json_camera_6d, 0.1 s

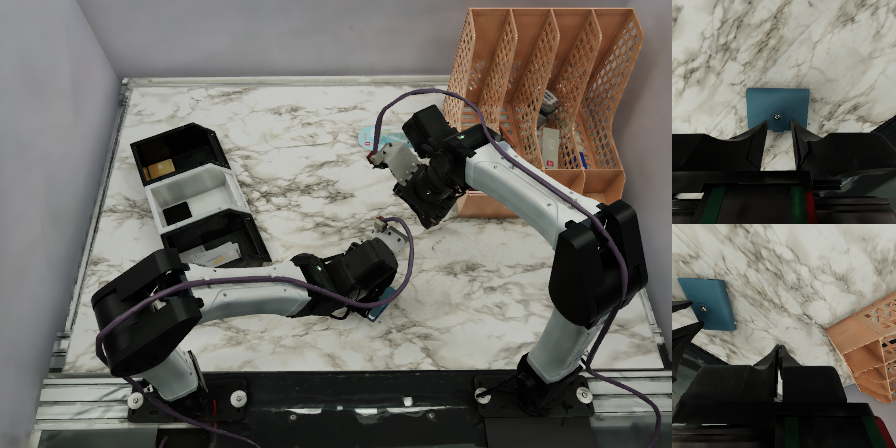R 168 -8 966, -22 32 92, 59 -71 39, 3. L 49 123 965, 37 -5 93, 79 54 -29, 39. Camera 955, 0 -49 -87
{"right": {"position": [0.168, -0.008, 0.966], "rotation": [-0.776, -0.630, 0.034, 0.591, -0.707, 0.388], "gripper": 0.003}, "left": {"position": [0.049, 0.123, 0.965], "rotation": [0.490, -0.837, -0.243, 0.787, 0.545, -0.289], "gripper": 0.039}}

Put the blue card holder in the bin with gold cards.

{"right": {"position": [0.168, -0.008, 0.966], "rotation": [-0.776, -0.630, 0.034, 0.591, -0.707, 0.388], "gripper": 0.003}, "left": {"position": [0.047, 0.117, 0.960], "rotation": [0.496, -0.825, -0.271, 0.764, 0.563, -0.315], "gripper": 0.040}}
